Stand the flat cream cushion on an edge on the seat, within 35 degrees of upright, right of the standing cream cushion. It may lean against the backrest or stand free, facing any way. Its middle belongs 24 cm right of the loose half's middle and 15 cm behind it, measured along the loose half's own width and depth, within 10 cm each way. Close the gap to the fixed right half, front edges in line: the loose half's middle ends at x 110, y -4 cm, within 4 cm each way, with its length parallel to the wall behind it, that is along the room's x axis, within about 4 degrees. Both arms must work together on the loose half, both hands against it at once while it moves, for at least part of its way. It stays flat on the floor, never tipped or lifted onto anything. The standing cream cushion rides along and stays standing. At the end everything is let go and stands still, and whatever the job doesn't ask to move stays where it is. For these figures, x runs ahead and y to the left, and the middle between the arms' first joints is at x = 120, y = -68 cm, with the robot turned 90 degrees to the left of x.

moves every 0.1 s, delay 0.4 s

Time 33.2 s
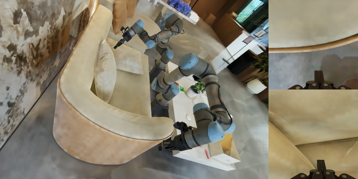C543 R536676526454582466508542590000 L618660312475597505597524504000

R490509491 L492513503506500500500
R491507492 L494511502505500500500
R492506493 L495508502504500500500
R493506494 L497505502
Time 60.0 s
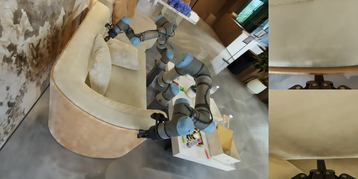C543 R505685529454582465508543590000 L590669329478596519597522505000

R499503500 L484500499500504500500
R498502500 L483500499501503500500
R499502500 L483500499501503500500
R498502500 L485500500500503500500
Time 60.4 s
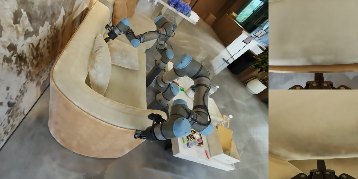C543 R505686528453582467509542590000 L585670328478596520597522501000

R499502501 L489500500
R499502501 L490500500500502500500
R499502501 L490501500501502500500
R499502501 L489501501
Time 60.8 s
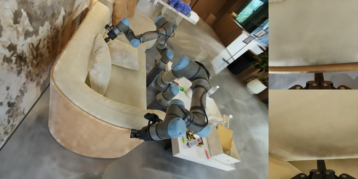C543 R505686528453582467509542590000 L579670328478595521597523498000

L490500501500502500500
L492500501
R499501501 L493500500500502500500
L493501501
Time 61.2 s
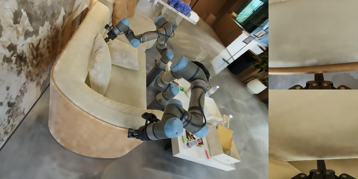C543 R505686528453582466509542590000 L576670328479595522597523495000

L493500500
L494500501500501500500
R499501502 L495500500
R499501502 L495500501
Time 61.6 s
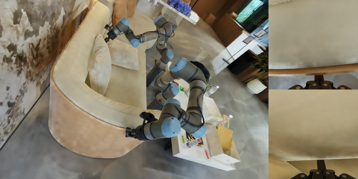C543 R505686528453582466509542590000 L573670328479595522597523494000

R499501502 L496500500501501500500
R499501502 L496500501
R499501502 L496501500
R499500502 L496501501
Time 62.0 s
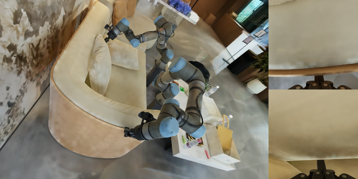C543 R505686528453582466509542590000 L571670328479595523597523493000

R499500502 L497500500500501500500
R499500502 L497500500
R498500502 L497500500
R498500502 L497500501
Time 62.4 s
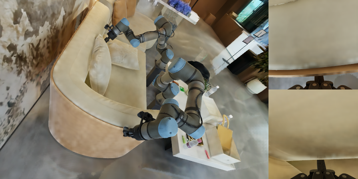C543 R505686528453582466509542590000 L570670328479595524597523492000

R498500502 L498500502
R498500503 L499500502
R498500503 L500500503
R498500503 L500500503
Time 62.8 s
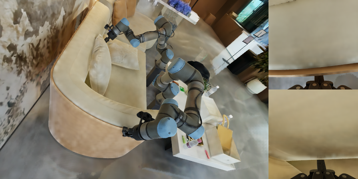C543 R505686528454582466509542590000 L569670328480595524597523491000

R498500503 L499499503
R498500503 L499499502
R498500503 L499499502
R498500503 L499499502
